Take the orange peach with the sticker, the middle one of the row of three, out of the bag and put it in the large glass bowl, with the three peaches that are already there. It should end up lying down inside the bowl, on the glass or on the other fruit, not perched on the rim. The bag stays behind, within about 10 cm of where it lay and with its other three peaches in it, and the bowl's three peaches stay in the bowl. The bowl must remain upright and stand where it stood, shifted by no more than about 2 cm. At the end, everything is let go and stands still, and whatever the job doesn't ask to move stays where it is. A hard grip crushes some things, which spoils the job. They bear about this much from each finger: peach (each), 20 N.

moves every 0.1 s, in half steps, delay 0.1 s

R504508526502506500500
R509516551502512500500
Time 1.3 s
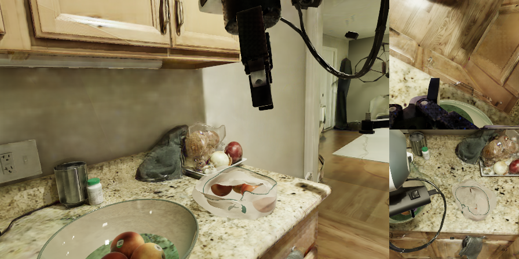C511 R524515325508598483468486406088e627438285

R513526577504518499500
R515534597506522501500
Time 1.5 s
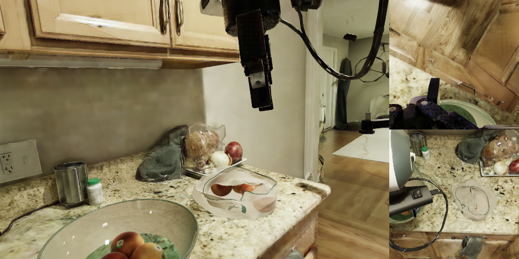C511 R525515327507598482466486407088e627438286

R517536603508524500500
R512528575506518499500
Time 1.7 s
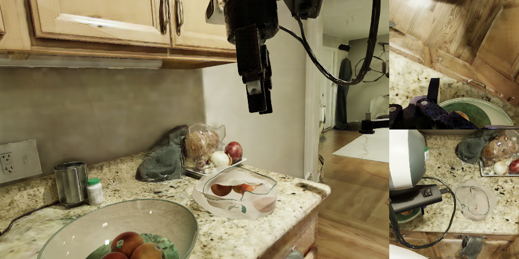C511 R526517332506598483462486408088e626438286

R512526571506518499500
R511528577508520498500
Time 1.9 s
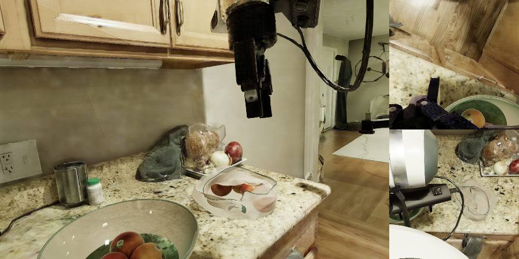C511 R527520340505598483457487411088e624437288

R514530591508522498500
R512524571506518499500
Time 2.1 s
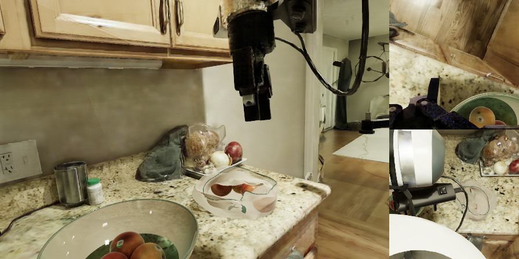C511 R528522345505599484453488412088e623437289

R512526573506518499500
R511528579508520498500
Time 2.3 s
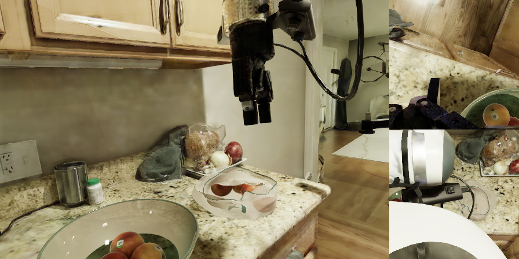C511 R529524350504599484449489414088e621437290

R512530592508522498500
R514534599508524498500
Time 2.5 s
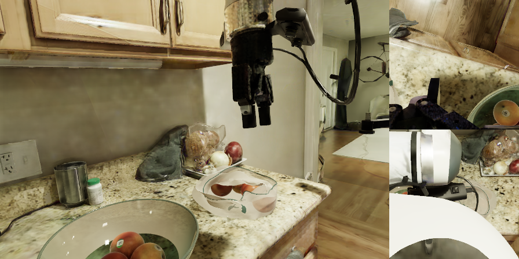C511 R530526355503599485446489417088e620437291

R515536603508526498500
R513536606508526498500
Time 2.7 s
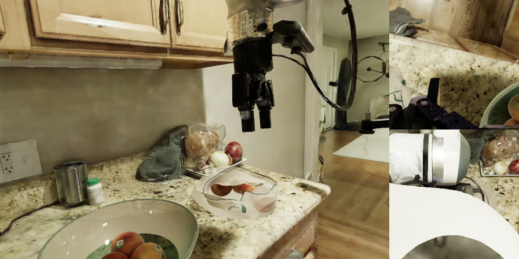C511 R531529361502599486441490419088e618437293

R507524578507518496500
R507524578507518496500
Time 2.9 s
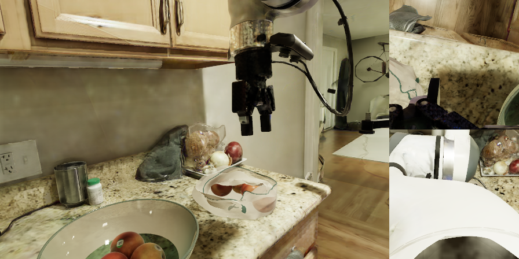C511 R532532368501599487437491423088e616438295

R506526583507520496500
R509532594507524496500
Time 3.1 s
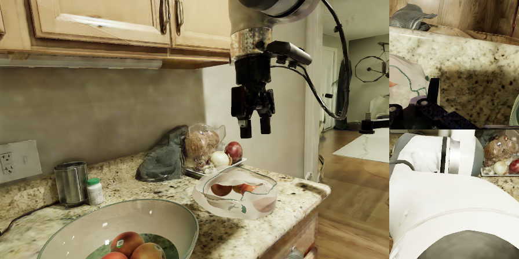C511 R533534372501599488434492425088e614438297

R509524576505518497500
R509528580505518497500
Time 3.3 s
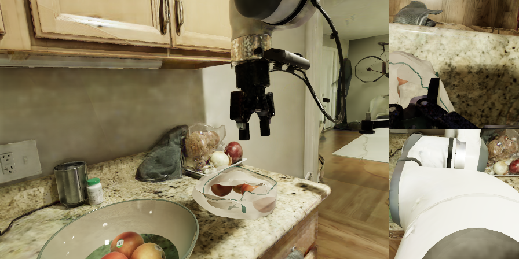C511 R533536376501599489431493428088e613438299

R508530584507520496500
R509536594508524498500
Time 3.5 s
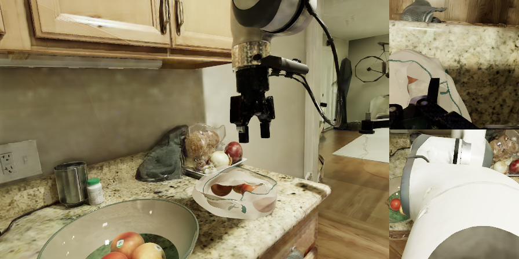C511 R534538381501599490429493430088e611439301

R512544600508524498500
R512548602507526496500
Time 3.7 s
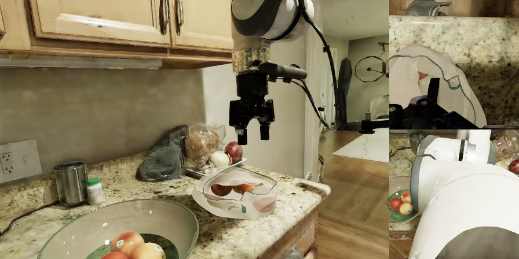C511 R535542388500600492424494435088e608440304

R510550600507526496500
R504534575505518497500
